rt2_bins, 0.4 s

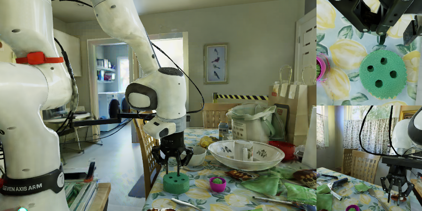R 355 164 94, 5 31 -95, -98 19 1, 30. Camera 269 -479 375, 7 99 -9, 100 -7 -3

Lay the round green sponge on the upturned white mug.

0 128 128 128 128 129 128 165
